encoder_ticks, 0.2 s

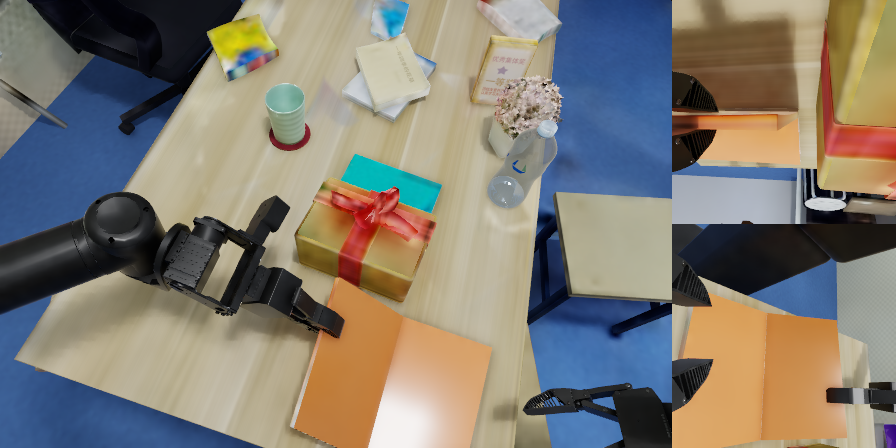R joints -92 -90 118 -117 -46 -7 66, 259 -214 135, -25 80 -54, 97 20 -14, 43. L joints -40 67 -55 -115 147 47 30, 314 78 100, -1 -77 -64, -1 -64 77, 10. Camera 160 24 750, 44 14 -89, 31 -95 0
996,1024,3394,718,1530,1963,2798,43,1597,2811,1419,734,3723,2580,2390,10

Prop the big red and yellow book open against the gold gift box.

997,1024,3395,720,1530,1965,2799,43,1597,2811,1419,734,3724,2580,2396,0
